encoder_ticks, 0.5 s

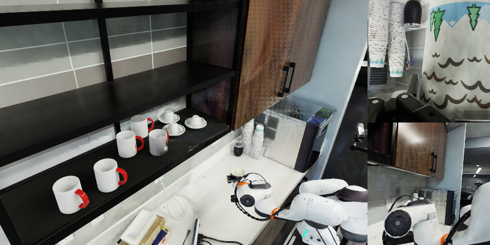R joints -42 -63 86 -149 -13 140 99, 446 125 292, 58 -74 -34, 78 62 -4, 81. Camera -101 1219 1307, 59 -65 -48, -73 -68 0
1568,1334,3024,350,1896,3637,3173,81

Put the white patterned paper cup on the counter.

1478,1285,3151,307,1913,3765,3277,81
